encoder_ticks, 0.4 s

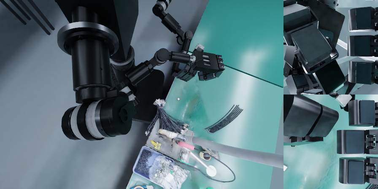R joints 111 -110 -114 -62 95 -44 -114, 467 16 198, -12 -2 -99, -85 53 10, 7, tips -111 -71 126, -93 -89 110, -63 -100 115, -41 -119 109. L joints -94 -76 -86 59 -93 -74 86, 455 0 200, 55 -23 81, -60 -78 19, 24, tips -112 70 128, -97 98 125, -74 117 125, -50 134 117. Torso joints 42. Base. Camera 197 -452 920, -6 31 -95, 98 19 0
3310,801,756,1341,3133,1548,748,7,-111,-71,126,-93,-89,110,-63,-100,115,-41,-119,109,983,1178,1075,2714,986,1211,3024,24,-112,70,128,-97,98,125,-74,117,125,-50,134,117,42,0,0,2048

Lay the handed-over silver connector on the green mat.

3312,797,754,1345,3129,1544,751,6,-111,-71,126,-93,-89,110,-63,-100,114,-41,-118,109,983,1176,1074,2719,984,1211,3022,23,-112,70,127,-97,98,125,-74,117,125,-50,134,117,42,0,0,2048
